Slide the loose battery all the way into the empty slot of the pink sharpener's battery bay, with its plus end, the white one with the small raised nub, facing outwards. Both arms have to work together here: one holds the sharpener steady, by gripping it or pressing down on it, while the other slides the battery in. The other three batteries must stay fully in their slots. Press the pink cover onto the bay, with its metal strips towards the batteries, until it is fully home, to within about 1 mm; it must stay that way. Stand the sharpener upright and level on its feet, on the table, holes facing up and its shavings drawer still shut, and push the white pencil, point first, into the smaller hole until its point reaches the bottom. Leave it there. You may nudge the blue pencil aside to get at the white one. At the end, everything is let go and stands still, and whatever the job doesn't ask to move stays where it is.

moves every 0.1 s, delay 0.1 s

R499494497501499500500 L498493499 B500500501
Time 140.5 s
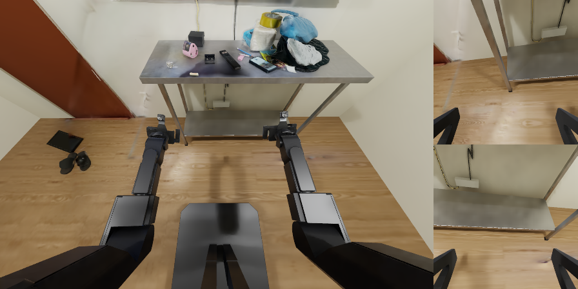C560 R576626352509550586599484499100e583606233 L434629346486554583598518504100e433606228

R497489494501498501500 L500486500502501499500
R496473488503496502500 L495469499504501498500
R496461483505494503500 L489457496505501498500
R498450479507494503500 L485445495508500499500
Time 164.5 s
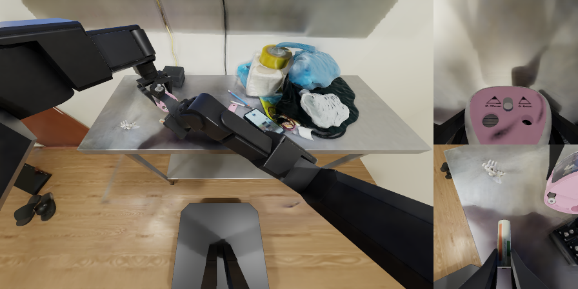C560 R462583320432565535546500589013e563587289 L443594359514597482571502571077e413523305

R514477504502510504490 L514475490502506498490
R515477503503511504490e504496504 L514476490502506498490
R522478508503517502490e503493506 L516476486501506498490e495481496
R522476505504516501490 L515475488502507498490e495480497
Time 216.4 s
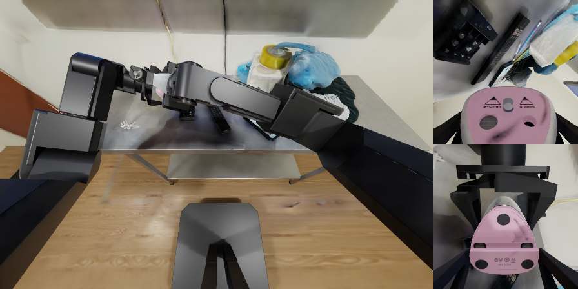C560 R463566340449555566522434572070e565558309 L460578351587546516522435572077e400571277

R497506505
R497507505
R497509505
R496510505 L501499498
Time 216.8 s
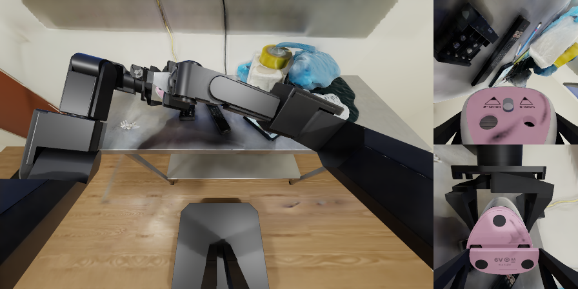C560 R463567341448554566522434572070e565557309 L459579351587547516522435573077e400571277

R496511505 L502498498
R495510503 L502498498
R495509498 L502498498
R495509498 L501498498
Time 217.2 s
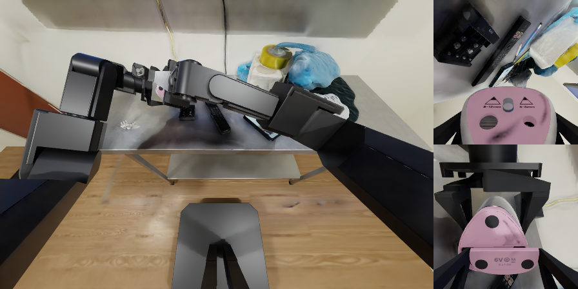C560 R463567343449554567523433571070e565557309 L459579351587547516522435573077e400571277

R496509498 L501498498
R496509498 L502498498
R496509499 L502498499
R497509499 L501498499
R497509499 L501498499
R497509499 L501498500
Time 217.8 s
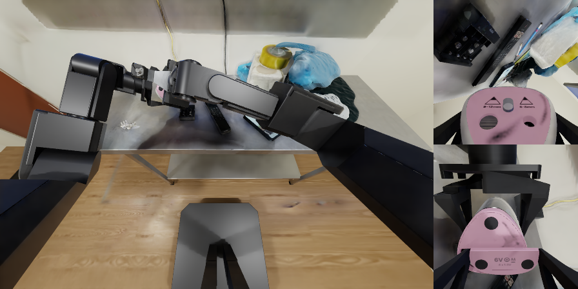C560 R463567343449554567523433571070e565557309 L460579350587547516522435573077e400571276

R497510499 L500498501
R497510499 L500498501
R497510498 L500498501
R497510498 L500498501
R497510498 L500498501
R499507495 L500498501
R501504492 L500498501
R506496483
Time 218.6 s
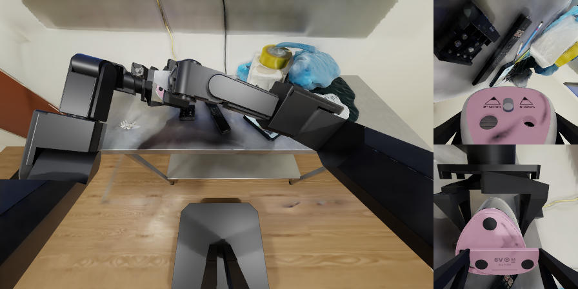C560 R463567343450554567523433571070e565557309 L460579350587547515522435572077e400571276

R510488476499499501500 L499499502
R511479470500497503500 L498502503
R514476471501497503500 L498507501
R505487484501497503500 L498508500
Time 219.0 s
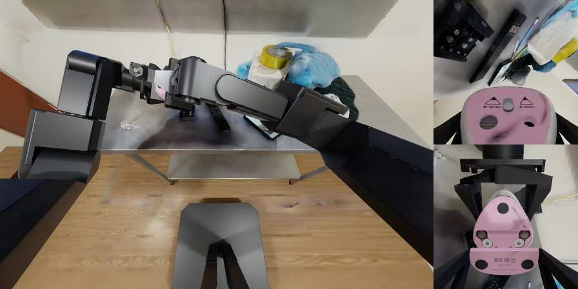C560 R468561335450555567522433571070e568557309 L460576351588546516522433571077e400571277

R497498496500497503500 L499508500
R495506504e499496502 L499507499
R496508507e498495502 L500506499
R497510507 L500504499
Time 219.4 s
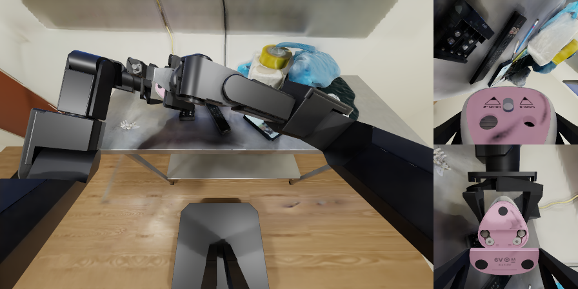C560 R467561334446553566522433571070e569557309 L460577351587546516522433571077e400571277

R497508508 L500503499
R496508507 L500502499
R496508506
R497506503
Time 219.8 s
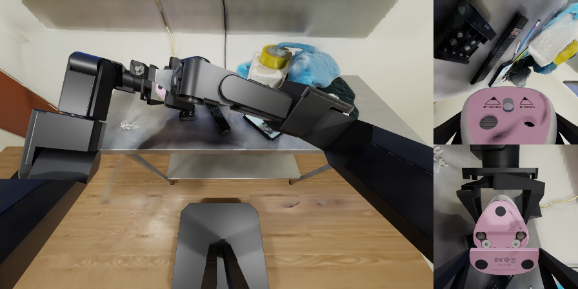C560 R467562337447553566523434571070e569556309 L460577351587546516522434572077e400571277

R498504501
R497503499
R497503499
R497503499
R497503499
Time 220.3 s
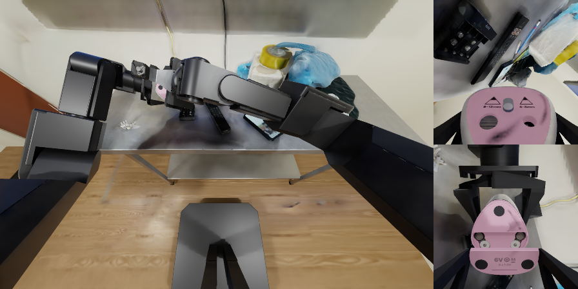C560 R467563337447553566522434571070e569556309 L460578351587546516522434572077e400571277

R497502499
R498501499
hold
hold
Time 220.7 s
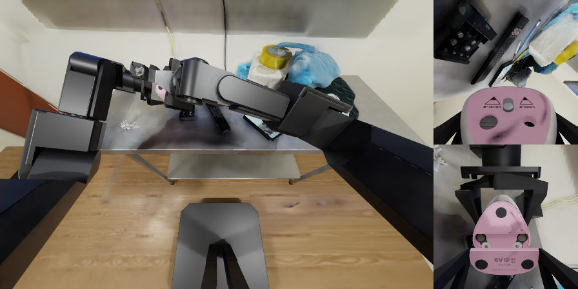C560 R466563337447554566522434572070e568556309 L460578351587546516522434572077e400571277

hold
R498503501
R497505503
R497506504
R498505505501501499500
R497506504
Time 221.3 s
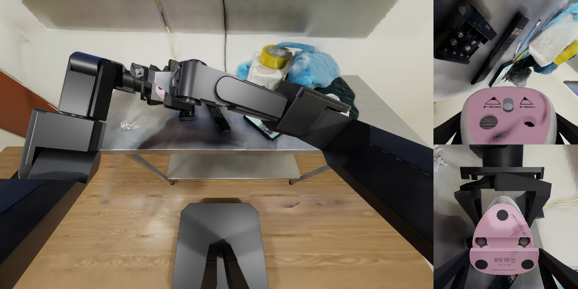C560 R465565338447553566522433571070e567556309 L460578351587546516522434572077e400571277

R496506503
R498505502
R500503502
R501502501
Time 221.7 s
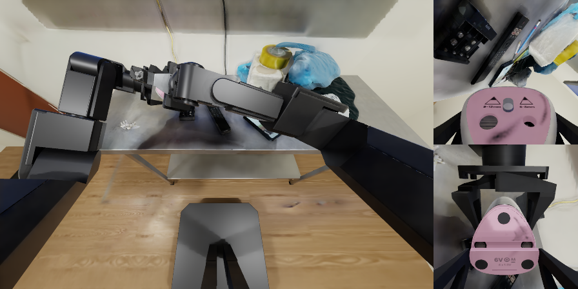C560 R464566339448554566522433571070e566556309 L460578351587546516522434572077e400571277

hold
hold
hold
R500503501
R499504503499500499500
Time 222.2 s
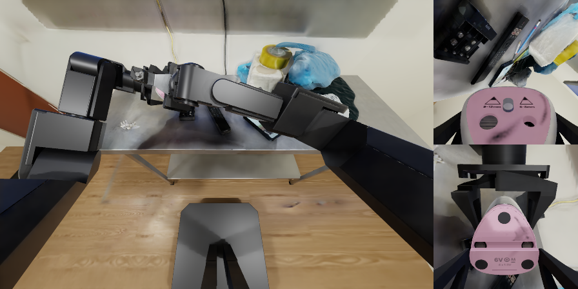C560 R464566339448553566522433571070e566557309 L460578351587546516522434572077e400571277

R499505504
R497504504
R497503504
R497504504
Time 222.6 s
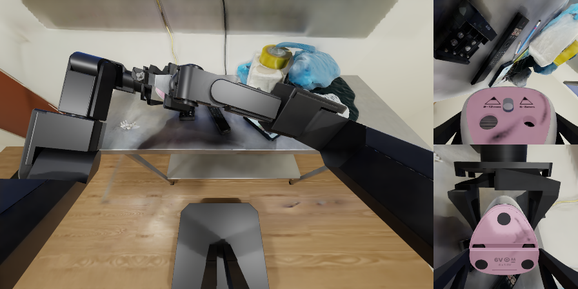C560 R463568341448554566522433571070e566557309 L460578351587546516522434572077e400571277

R498504504
R498505504
R498505504
R498505504
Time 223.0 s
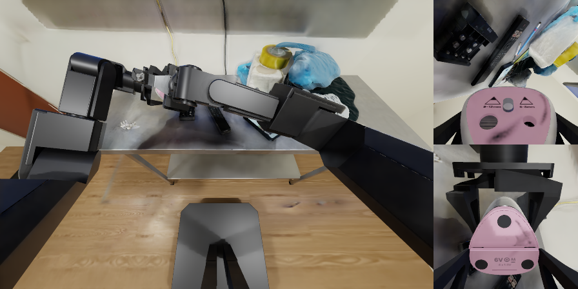C560 R462569342448554566522433571070e565557309 L459578351587547516522435572077e400571277

R499503504 L501498499
R499503503 L502498499
R500503503 L502498499
R500503503 L502498499
R500503503 L502498498
R500503503 L502499498
R500503503 L502498499
R500503503 L502498499
R500503503 L502498499
R500503503 L502498499
R500503503 L502498499
R500503503 L502499498
R500503503 L502499498
R500503503 L502498499
R500501502500501500514 L502497499
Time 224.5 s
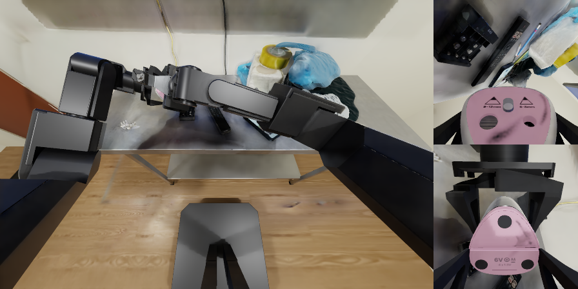C560 R462569342448554566521433572070e565557309 L459578351587547516522435573077e400571277

R501500501500501500511 L502498499
R501501500499500499507 L502498499
L502496500
R507494496 L502496500
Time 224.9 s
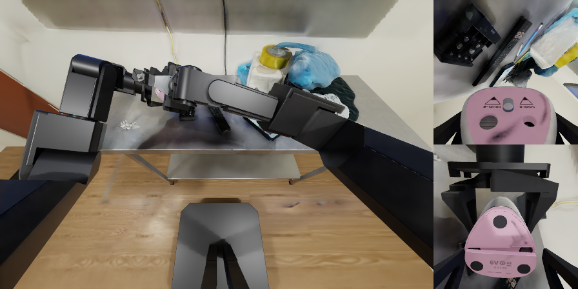C560 R462569342448554566522433571080e565557309 L459579351587547516522435573077e400572276

R513488491 L501496500
R512487490 L500497501
R509487492 L497500504
R504490494500499502460 L497501504
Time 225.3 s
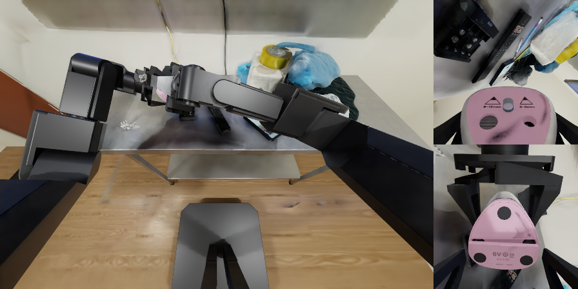C560 R466568339450556566521434572080e567557309 L460578350588546515522434572077e400571276

R502491496500499502460 L497502503
R503493499500500502474 L497502502
R503493499500500502494 L498502501
R503493499 L498501501
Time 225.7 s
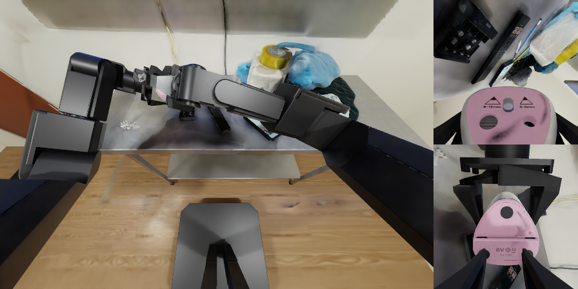C560 R465567338449555566521433572039e568557309 L460578350587546515522434572077e400571277

R503493499
R501496499
R500498499
R499500502
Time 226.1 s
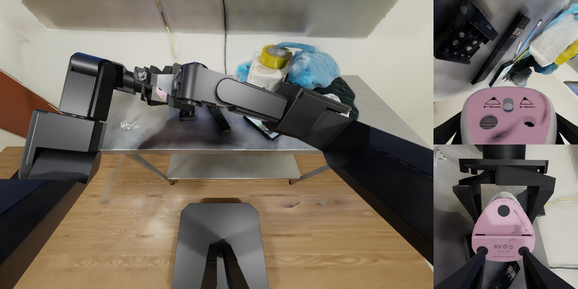C560 R466566338448555566521434572039e568557309 L460578350587546515522434572077e400571277

R497503504
R496506508
R496508510
R496510512
